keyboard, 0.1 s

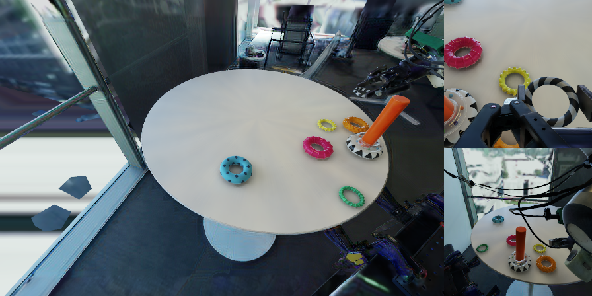R 506 333 602, -81 58 3, 4 1 100, 61. Camera 462, 0 72 69, 100 0 0

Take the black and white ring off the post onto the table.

> d1 f17 w16 e2 x10
